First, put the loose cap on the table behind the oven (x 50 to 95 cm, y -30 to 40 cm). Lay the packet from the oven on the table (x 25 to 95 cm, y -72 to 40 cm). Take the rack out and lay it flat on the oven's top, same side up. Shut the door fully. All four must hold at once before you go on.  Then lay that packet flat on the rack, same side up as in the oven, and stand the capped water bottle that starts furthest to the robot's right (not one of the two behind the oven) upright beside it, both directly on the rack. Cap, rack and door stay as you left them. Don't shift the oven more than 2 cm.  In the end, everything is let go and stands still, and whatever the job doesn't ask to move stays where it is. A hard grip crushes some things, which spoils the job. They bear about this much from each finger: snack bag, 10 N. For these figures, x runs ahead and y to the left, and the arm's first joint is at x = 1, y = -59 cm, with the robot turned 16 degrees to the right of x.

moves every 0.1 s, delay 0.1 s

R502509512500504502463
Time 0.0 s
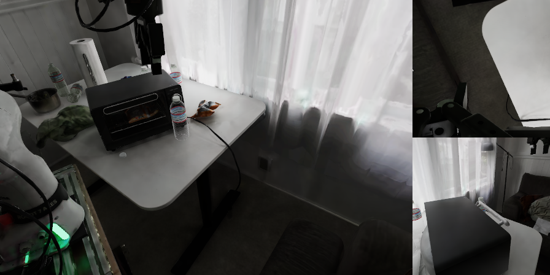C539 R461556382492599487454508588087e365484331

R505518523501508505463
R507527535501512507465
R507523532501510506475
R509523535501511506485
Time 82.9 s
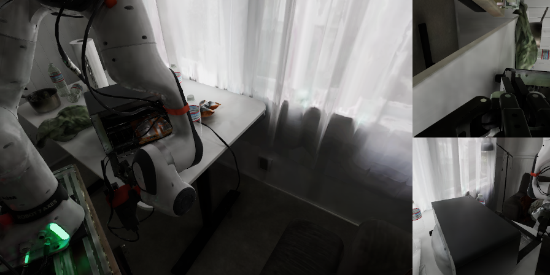C539 R414641384425533558476406522007e436508374

R488502504509486507492
R484500506507491505492
R480496509507493504492
R478495510507494504492
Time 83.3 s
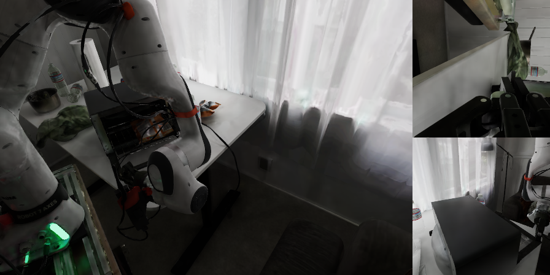C539 R415642384420529553477404518007e439513377

R476495511507495504492
R474495511507495504492
R472495512507496504492
R471495512506497504492
R470495512506497503492e499501503
R470495512506498503492
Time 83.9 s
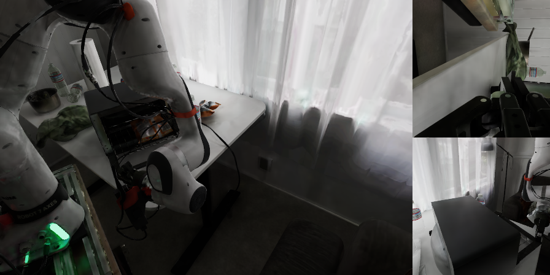C539 R413642384420528553478404518007e439513377

R471495511506498503492
R472495511506499502492
R472496510506499502493
R472496510505500501493
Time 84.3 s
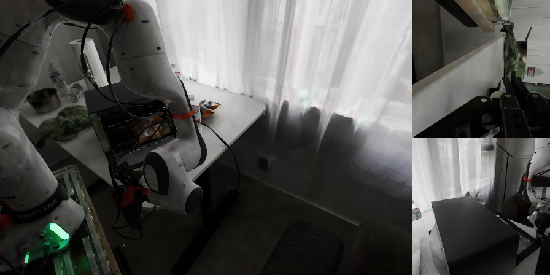C539 R410642385420527554480404517007e438513378

R473496510505500501493
R473496510505500501493
R474495510505500501493
R474495510505500501493
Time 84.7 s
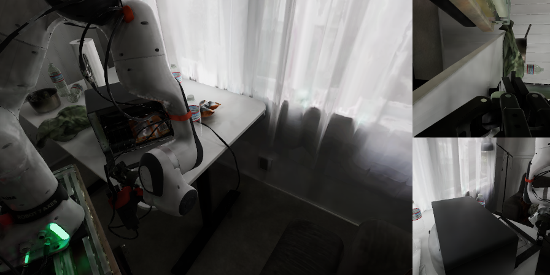C539 R408642386421526556480404518007e438513378

R475495510505500500493
R475496509505499500493
R475496509505499500493
R475496509505499500493
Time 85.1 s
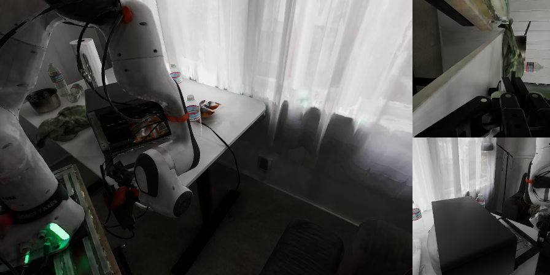C539 R406642387423526558481404518007e438512378

R474496510505500500493
R473496510505500500493
R474495509505500500493
R474495509505500500493
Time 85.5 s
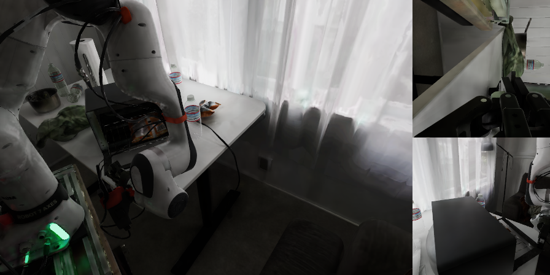C539 R404642388424526560481403518007e438512377

R475495509505499500493
R481496506505499500493
R487497504504498500493
R491497502504498500493
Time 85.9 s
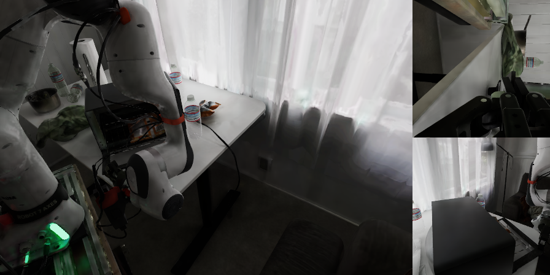C539 R402642388425526561481403518007e438512377

R494498501504498500493
R496498499504498500493
R499499498504498500493
R502499497504498500493
R502499497504498500493
R502499497504498500493
R502499497504498500493
R502499497504498500493
R502499497504498500493
R502499497504497500493
R502499497503498500493
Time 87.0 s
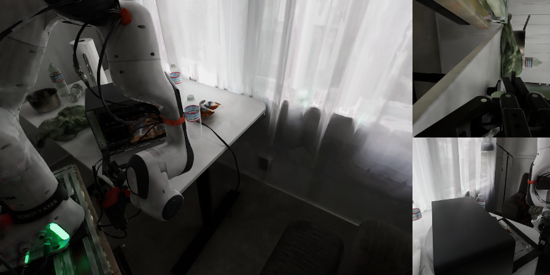C539 R402642388425524561481403516007e438512377

R502500497
R502500497
R502500497
R502500497
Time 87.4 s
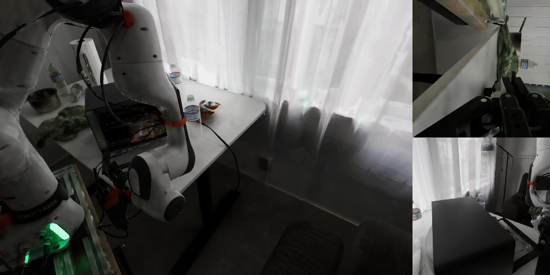C539 R402642388424523561482403514007e439513377

R502501497
R502501497
R502501497
R502501497499500500519
R502501497499500500519
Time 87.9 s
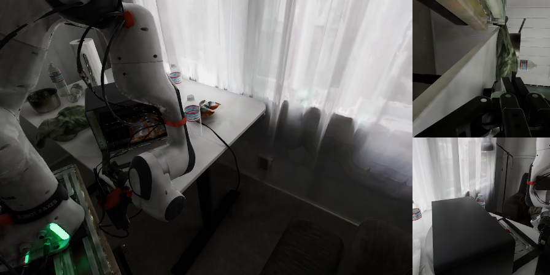C539 R402642388424523560482403513007e439513377

R502501497499500500518
R500500499498501501510
R496500501498502502500
R494500502498501502500
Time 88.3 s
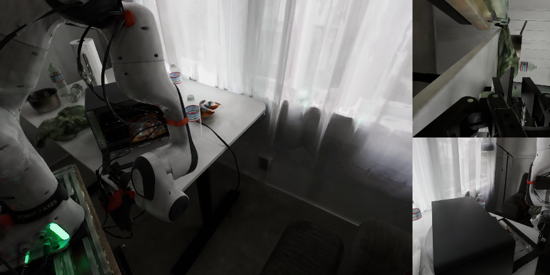C539 R404642387423524560479403512026e439513377

R494499502498501502500
R495499502
R497499503
R498499504
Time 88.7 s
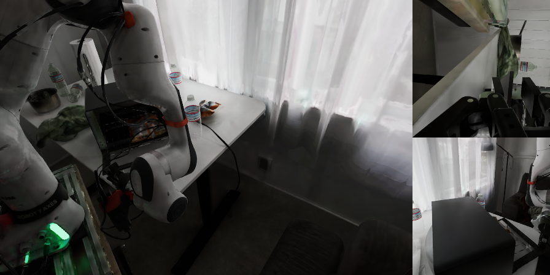C539 R403642386423523560481403513026e440514377

R500500504
R500500504
R509498494
R518496483
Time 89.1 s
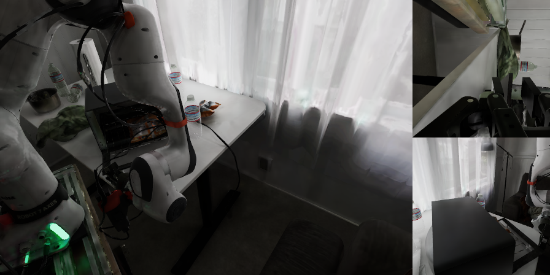C539 R403642386423523560482403514026e440513376

R533492482498505497500
R544489482496508495500
R537489487497507496500
R539487497496510495500
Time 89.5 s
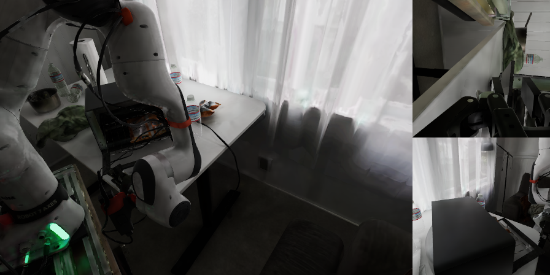C539 R411641383428528564479404519026e439512374

R541486506496513494500
R537488508496512495500
R541492512497516495500
R544496514497520496500
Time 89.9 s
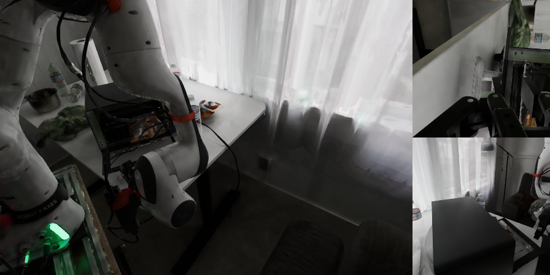C539 R421638385436532570479405524026e437508371

R536499510498517497500e498489481
R538501509498518497500e501492481
R543502510498521498500
R537501509499517498500
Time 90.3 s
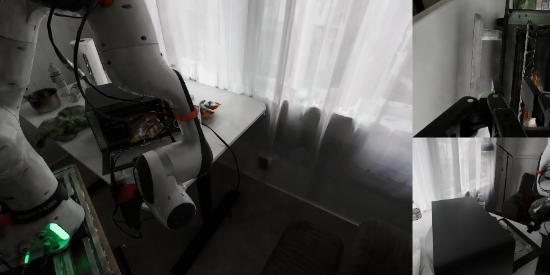C539 R432638390451534580483406529026e437506368

R539501510499518498500
R543502512499519498500
R536502510498516498500
R539502510498517498500
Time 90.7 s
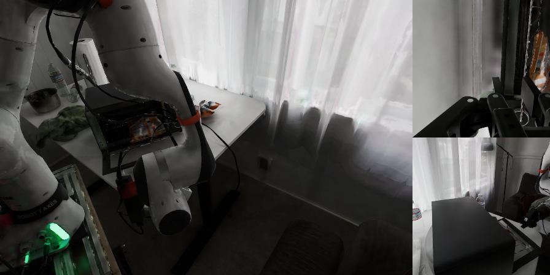C539 R442639394466534587488406532026e437506366

R542502511498519498500
R536501509498516498500
R533502509498515499500
R529502508498514499500
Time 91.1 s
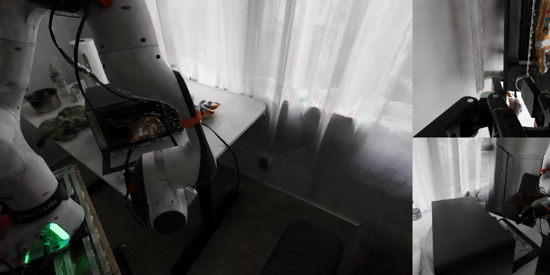C539 R452640399480535591493406534026e437506366

R528502508498514499500
R524502507498512499500
R516502507499508499500
R510502507499505498500
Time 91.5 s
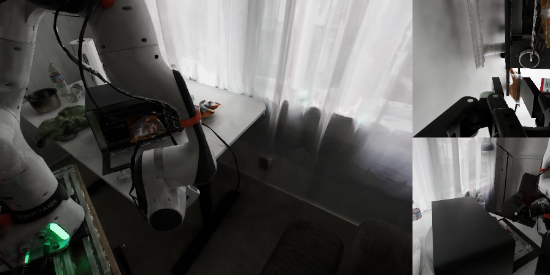C539 R459640403490535593497406535026e437506367

R506503506498504498500
R505504505498503498500
R504504505498502499500
R503504506498502499500
